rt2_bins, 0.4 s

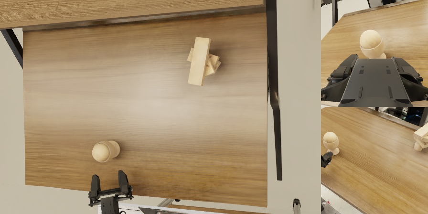R 169 128 60, 89 26 -37, 16 -95 -27, 49. Camera 343 -265 807, -2 33 -94, -3 -94 -33

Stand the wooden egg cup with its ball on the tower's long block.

0 130 128 118 102 110 129 0
